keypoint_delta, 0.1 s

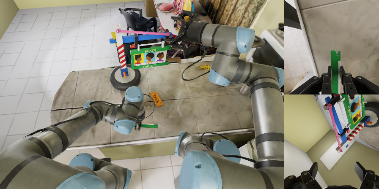R 103 434 633, -69 31 65, -30 69 -66, 87. L -38 878 386, 1 100 0, 9 0 100, 22. Camera 945, -2 83 56, 100 3 0

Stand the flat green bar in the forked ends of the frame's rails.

R500500500 L496458536514500479522500523
